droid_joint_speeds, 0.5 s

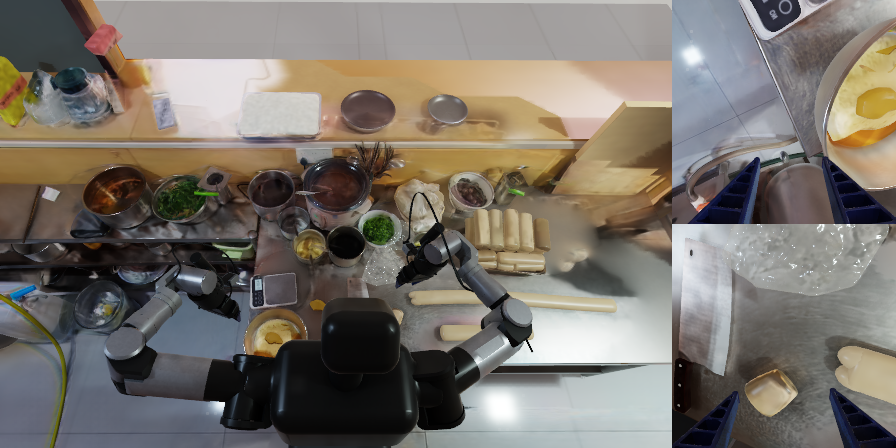R joints -54 -70 42 -97 -95 84 -71, 361 -242 133, -2 29 -96, 28 -92 -28, 69. L joints -15 103 -26 -113 110 68 93, 239 363 135, -9 -23 -97, -34 -91 25, 48. Camera -88 37 1372, 49 -2 -87, 0 -100 2

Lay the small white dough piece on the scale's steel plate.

[-0.27, 0.47, 0.40, 0.40, 0.00, 0.51, 1.41, 0.29, 0.01, 0.01, 0.00, 0.12, 0.05, 0.03, 0.14, 0.52]
